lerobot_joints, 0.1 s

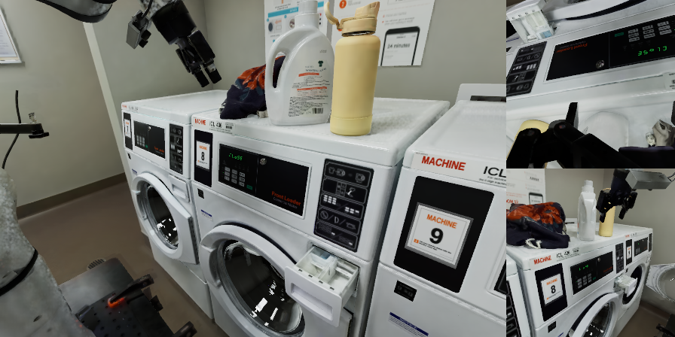R joints -6 -35 15 -133 -11 118 26, 455 30 123, 36 -26 -90, 32 94 -15, 88. Camera 69 -468 168, 66 64 -40, 68 -73 -5
{"j1.pos": -6.5, "j2.pos": -35.0, "j3.pos": 15.2, "j4.pos": -132.7, "j5.pos": -10.5, "j6.pos": 118.4, "j7.pos": 26.4, "grip.pos": 100}

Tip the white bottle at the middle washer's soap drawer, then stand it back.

{"j1.pos": -11.1, "j2.pos": -30.5, "j3.pos": 20.8, "j4.pos": -128.6, "j5.pos": -15.7, "j6.pos": 122.7, "j7.pos": 37.5, "grip.pos": 100}
